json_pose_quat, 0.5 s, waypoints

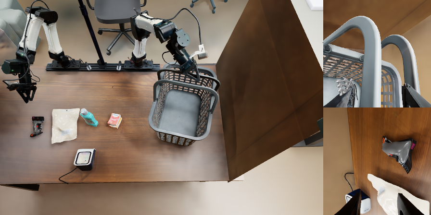R 345 -343 162, 78 2 -62, -62 -1 -78, 37. L 379 564 429, 57 64 -52, 76 -17 63, 50. Camera 919 392 1192, -45 1 -89, 0 100 1
{"right": {"position": [0.345, -0.343, 0.162], "rotation": [0.311, -0.644, 0.630, -0.302], "gripper": 0.037}, "left": {"position": [0.379, 0.564, 0.429], "rotation": [0.003, -0.587, -0.644, -0.491], "gripper": 0.050}}

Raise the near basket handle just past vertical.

{"right": {"rotation": [0.309, -0.642, 0.633, -0.303], "gripper": 0.038}, "left": {"position": [0.374, 0.559, 0.435], "rotation": [0.008, -0.583, -0.647, -0.490]}}
